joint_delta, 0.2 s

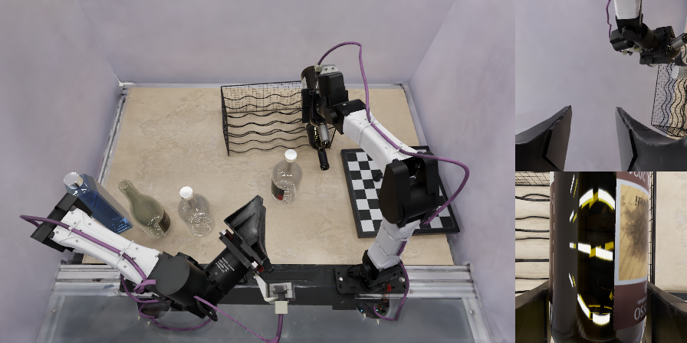R joints 19 104 86 -23 13 7, 477 -173 173, 75 4 -66, 8 -100 3, 74. L joints -115 62 49 35 -68 105, 55 12 414, 70 -70 13, 2 -16 -99, 43. Camera -161 16 949, 48 0 -88, 0 -100 0

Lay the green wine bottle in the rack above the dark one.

R499525473513492500460 L500500500500500500499
